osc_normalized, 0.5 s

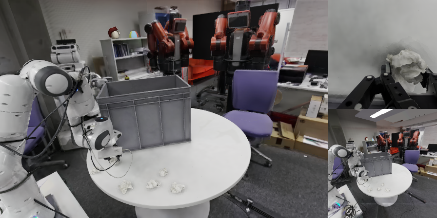R 443 106 21, 11 14 -98, -84 54 -2, 44. Camera 63 -768 745, 64 65 -40, 69 -72 -7

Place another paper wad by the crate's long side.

[-0.003, -0.004, -0.001, 0.000, 0.000, 0.000, 0.93]
